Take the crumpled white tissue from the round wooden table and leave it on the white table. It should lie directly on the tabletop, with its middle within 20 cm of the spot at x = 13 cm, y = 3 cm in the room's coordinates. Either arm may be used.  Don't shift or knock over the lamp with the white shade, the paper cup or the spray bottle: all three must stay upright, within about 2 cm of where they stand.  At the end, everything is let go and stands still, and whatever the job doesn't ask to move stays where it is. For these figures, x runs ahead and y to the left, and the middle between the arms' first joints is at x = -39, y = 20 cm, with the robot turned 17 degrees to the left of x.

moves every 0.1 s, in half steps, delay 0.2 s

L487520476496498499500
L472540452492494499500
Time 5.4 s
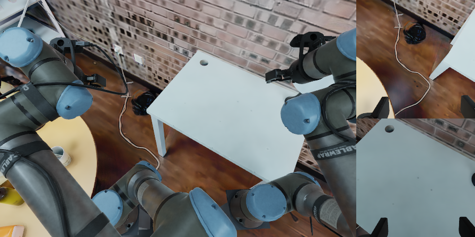C560 R592632366500588548600499503088 L425635359501590544600497504088

L453568417488490498500
L445580402486488498500
L439590389484486498500
L438590391482486498500
L437590388482486496500
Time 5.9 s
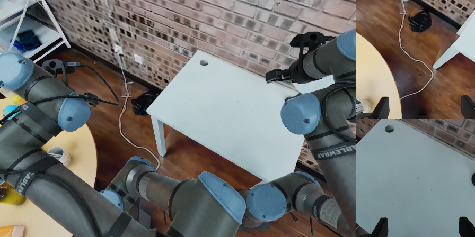C560 R592632366500588548600499503088 L417646346500592539599497510088

L437590388482486496500
L437590388484486498500
L439592389484486498500
L439592389484486498500
L437590388482486498500
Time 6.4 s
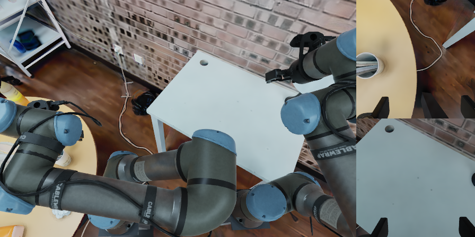C560 R592632366500588548600499503088 L401669318498597524597496523088

L438592391482486498500
L438596391482488496500
L442602395484486496500
L443606399484486496500
L450614408484486498500
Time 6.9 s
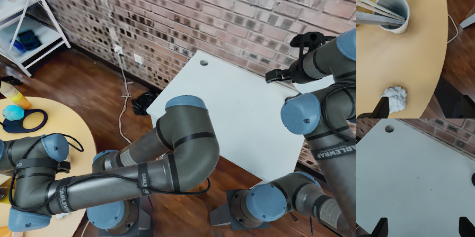C560 R592632366500588548600499503088 L388688295498599512595498533088

L453620415484490496500
L467608435490494499500
L474592452
L489550478
L495522491
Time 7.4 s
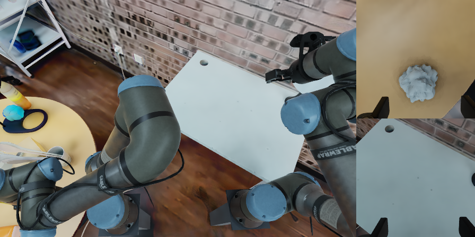C560 R592632366500588548600499503088 L377714274500600499591500541088

hold
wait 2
L504524499
L508548497
L508568497
L504568499
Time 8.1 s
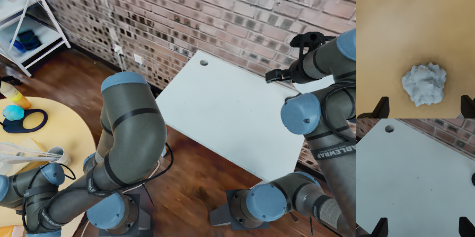C560 R592632366500588548600499503088 L376722271500600499591501541088

L502558500
L500546500
L500536500
L500536500
L500522500500500500486
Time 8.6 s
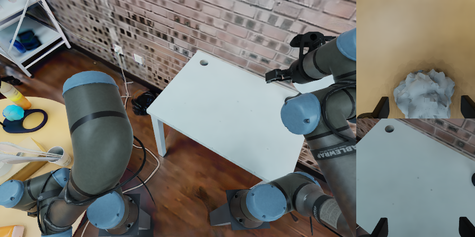C560 R592632366500588548600499503088 L376735271500600499591501541088

L500510500500500498486
L500500500500500500487
hold
hold
hold
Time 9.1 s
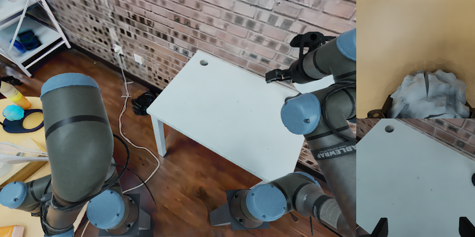C560 R592632366500588548600499503088 L377739271500600499591500541074

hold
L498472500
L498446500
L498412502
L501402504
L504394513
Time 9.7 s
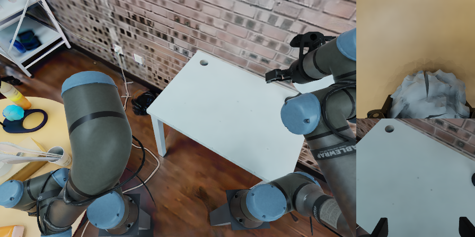C560 R592632366500588548600499503088 L376735271500600499591500541074

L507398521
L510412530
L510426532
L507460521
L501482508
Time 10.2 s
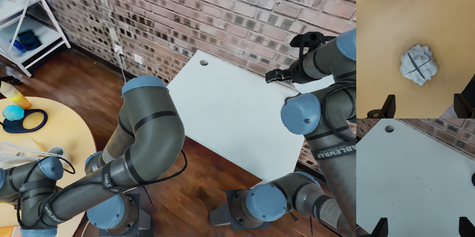C560 R592632366500588548600499503088 L378711275500600500591500541074

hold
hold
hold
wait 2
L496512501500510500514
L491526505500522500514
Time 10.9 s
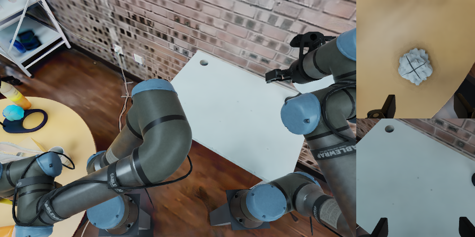C560 R592632366500588548600499503088 L378707277500600499591500541074

L489532507500546498514
L491528507500560498500
L493524507500572500500
L493524507502572500500
L493524507502572500500
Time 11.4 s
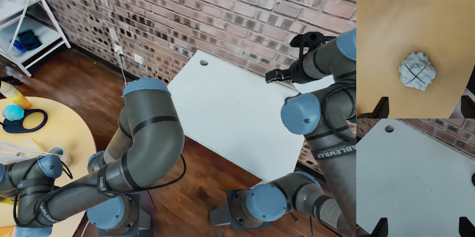C560 R592632366500588548600499503088 L376712278500600499599500513088

L491524505500570498500
L493524505500570500500
L493524505500570500500
L497516504500546500500
L498508502500518500500
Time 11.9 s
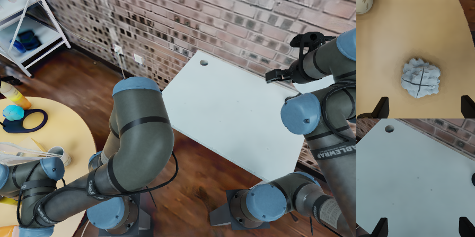C560 R592632366500588548600499503088 L374716279500600500593500462088

hold
hold
hold
hold
L502526500
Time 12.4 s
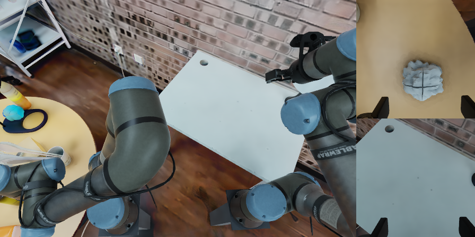C560 R592632366500588548600499503088 L374718279500600500584500445088

L504552503
L504576503500498498500
L502578502
L502566500
L502552500
L502540500
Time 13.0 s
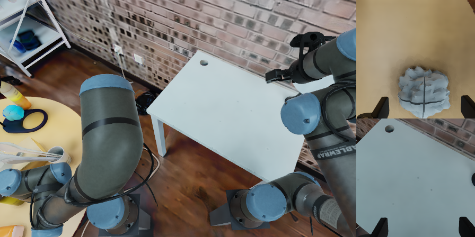C560 R592632366500588548600499503088 L374730279500600500584500446088

L500540500
L500524500500498500480
L500510500500498500480
L502500500500500500481
hold
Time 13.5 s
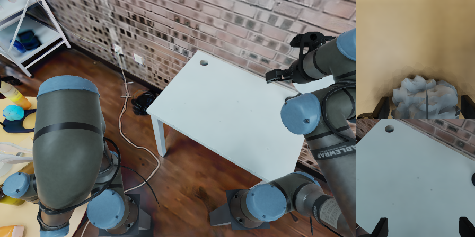C560 R592632366500588548600499503088 L374740280500600500584500446080

hold
L500500500
L500500500
hold
L500496500
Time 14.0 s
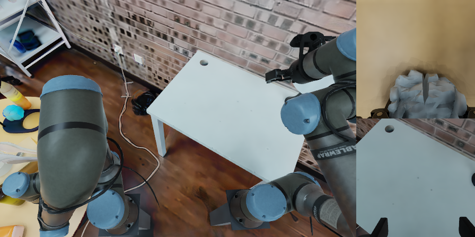C560 R592632366500588548600499503088 L374739280500600500584500446069

hold
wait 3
L500488500
L500478500
L500472500
L500474500
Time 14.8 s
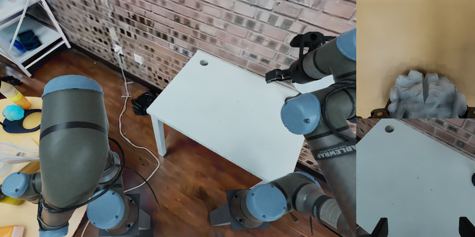C560 R592632366500588548600499503088 L374738280500600500584500446069

L500482500
L500492500
hold
hold
hold
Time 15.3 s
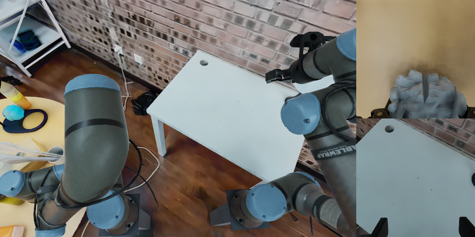C560 R592632366500588548600499503088 L374734280500600500584500446069

L500474500
L500448500
L503406508
L508388515
L522380545
L535392569
L549424602
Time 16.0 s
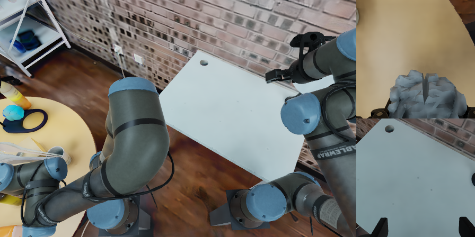C560 R592632366500588548600499503088 L375717282501600500584500446069

L555450615
L564480624
L568490624
L576500620
L583502614
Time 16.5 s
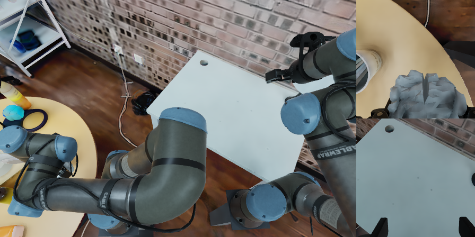C560 R592632366500588548600499503088 L387703306500600500584500446069

L597502604
L604502597
L611502588
L614504582
L621504573
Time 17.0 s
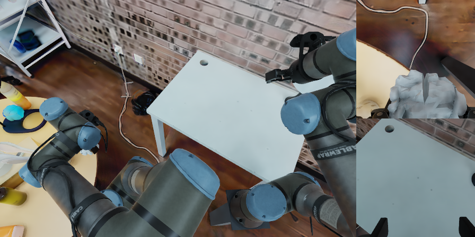C560 R592632366500588548600499503088 L409704331500600500584500446069

L624504568
L629504560
L630506556
L632506551
L633506547
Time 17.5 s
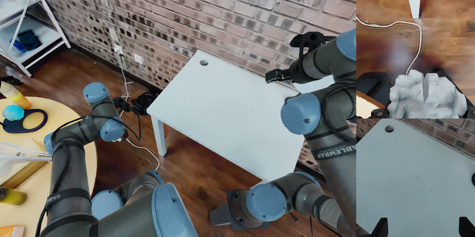C560 R592632366500588548600499503088 L437705347500600500584500446069

L635504543
L638506541
L638506541
L638506541
L636506541
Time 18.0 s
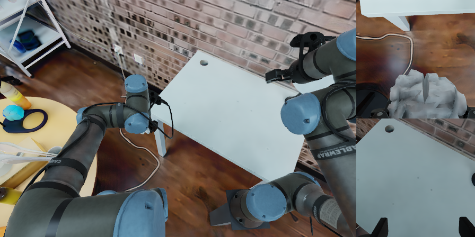C560 R592632366500588548600499503088 L465706356500600500584500446069

L638506541
L636506541
L638506541
L636508539
L638508539
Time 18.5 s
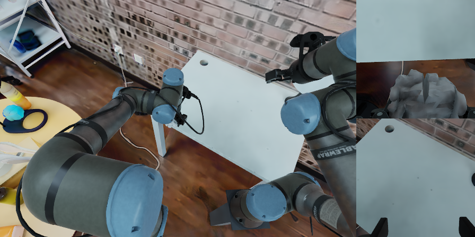C560 R592632366500588548600499503088 L500707367500600500584500446069

L636510539
L638512539
L634520539
L634524539
L630538538
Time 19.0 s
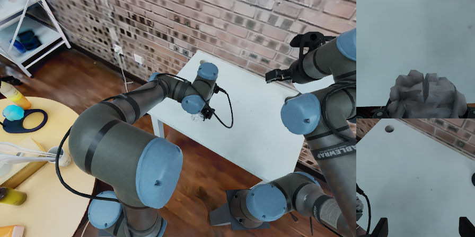C560 R592632366500588548600499503088 L531709376500600500584500446069

L628548536
L605570529
L586580522
L547578513
L524566505
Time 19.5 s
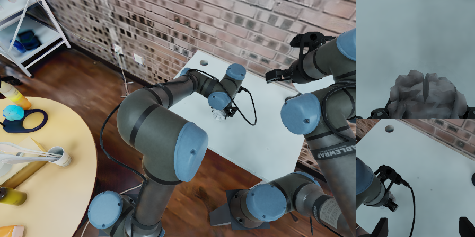C560 R592632366500588548600499503088 L559720385500600500584500446069

L504552501
L500548498
L500528498
L498514498
hold
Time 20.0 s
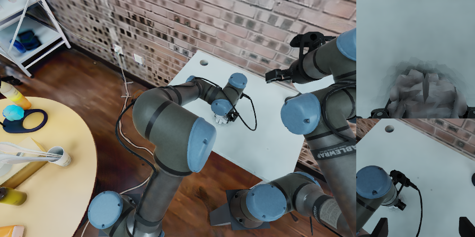C560 R592632366500588548600499503088 L564732386500600500584500446069

hold
L500500500500498500519
L500500500500498500519
L500472500500500500519
L500444500500500500507
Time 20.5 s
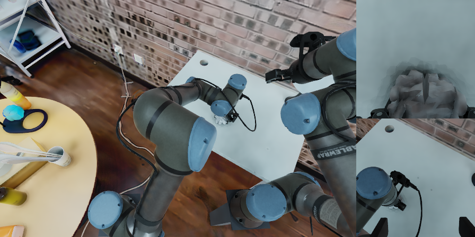C560 R592632366500588548600499503088 L564734386500600500584500446069

L502404500
L502388502
L502392500
L502408500
L500446500
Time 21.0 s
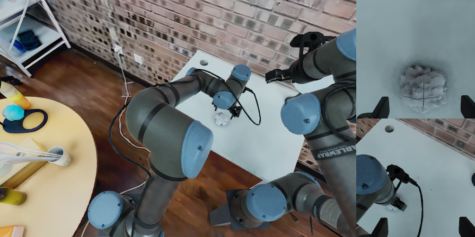C560 R592632366500588548600499503088 L564718386500600500585500447088

L502474502
L500496500
hold
hold
L500496500
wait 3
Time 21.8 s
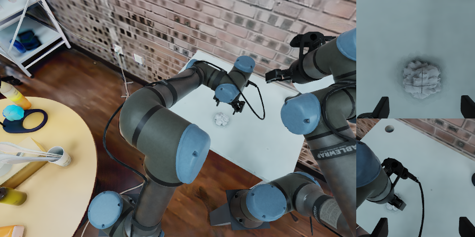C560 R592632366500588548600499503088 L564709386500600500585500447088

hold
hold
hold
hold
hold
